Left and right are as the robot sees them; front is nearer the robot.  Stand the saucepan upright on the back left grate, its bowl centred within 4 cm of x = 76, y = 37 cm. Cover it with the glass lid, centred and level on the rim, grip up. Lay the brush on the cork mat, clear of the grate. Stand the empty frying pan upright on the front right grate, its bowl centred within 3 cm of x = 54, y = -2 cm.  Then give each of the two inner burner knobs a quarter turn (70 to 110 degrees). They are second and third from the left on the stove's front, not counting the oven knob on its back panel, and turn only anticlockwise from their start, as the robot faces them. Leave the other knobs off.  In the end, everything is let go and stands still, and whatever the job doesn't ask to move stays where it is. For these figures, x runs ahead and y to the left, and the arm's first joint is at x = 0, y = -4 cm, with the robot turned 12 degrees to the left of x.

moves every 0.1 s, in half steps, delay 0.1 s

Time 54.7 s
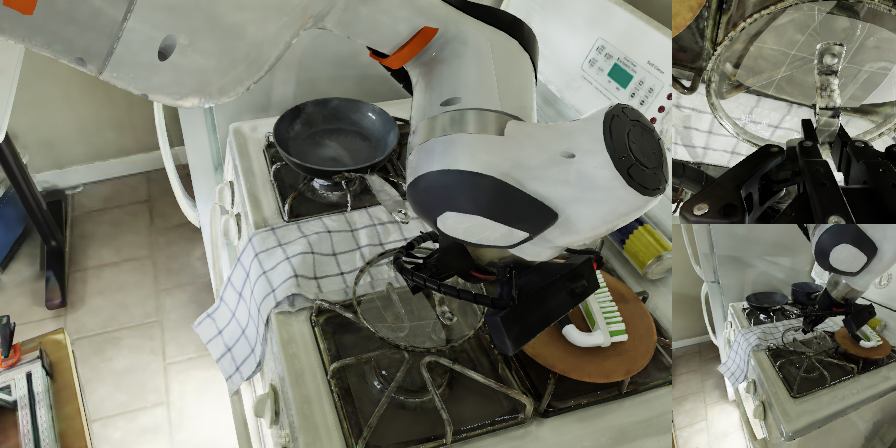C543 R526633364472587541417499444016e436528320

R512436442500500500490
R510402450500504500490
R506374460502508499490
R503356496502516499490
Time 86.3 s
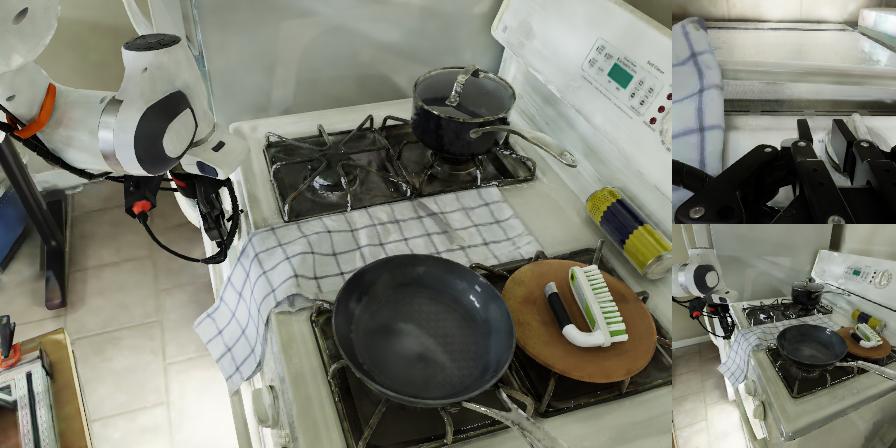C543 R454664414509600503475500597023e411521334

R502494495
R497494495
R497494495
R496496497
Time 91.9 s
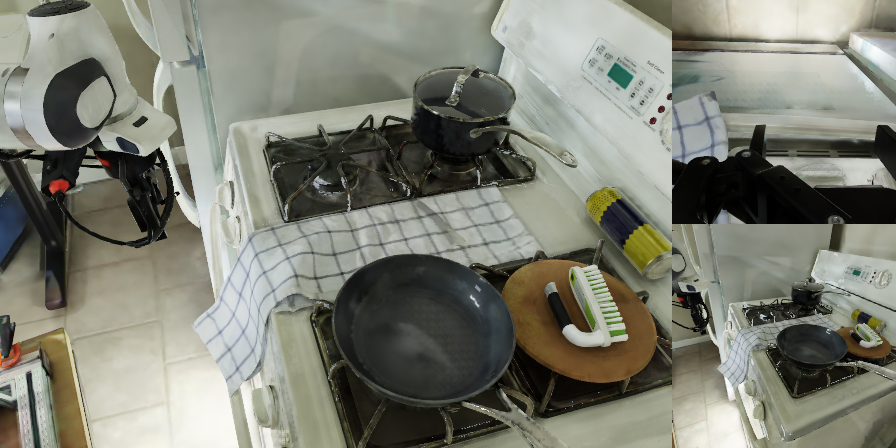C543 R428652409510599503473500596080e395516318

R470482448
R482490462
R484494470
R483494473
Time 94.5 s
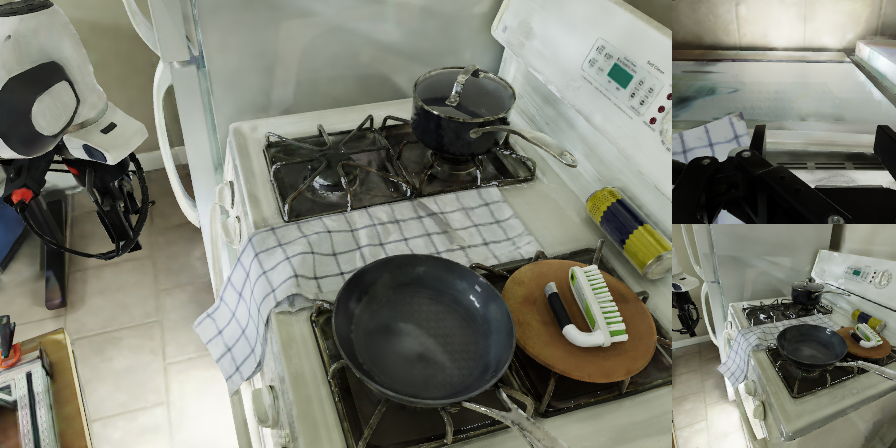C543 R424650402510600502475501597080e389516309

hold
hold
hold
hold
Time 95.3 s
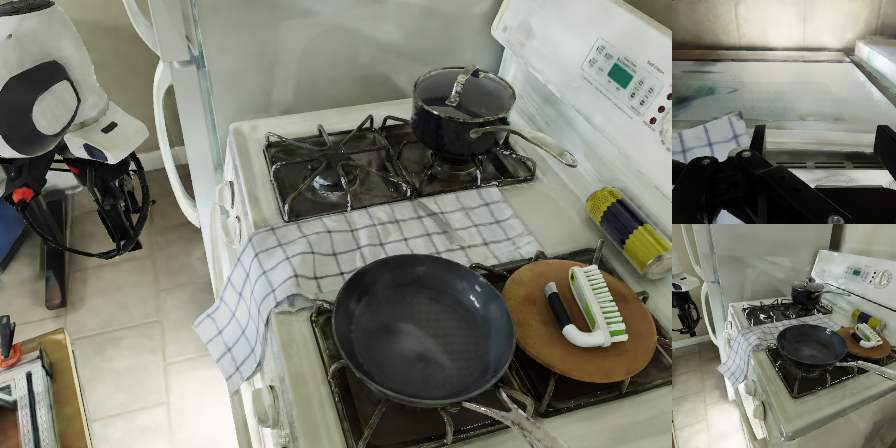C543 R424650402510600502475501597080e389516309

hold
hold
hold
hold
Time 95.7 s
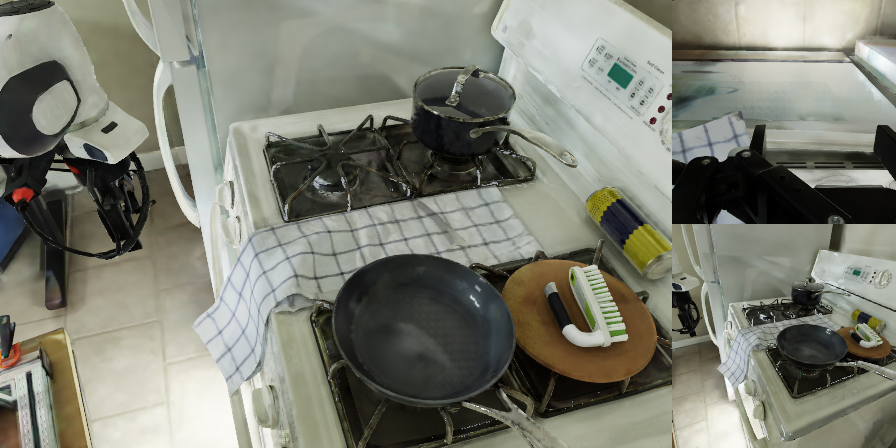C543 R424650402510600502475501597080e389516309

done
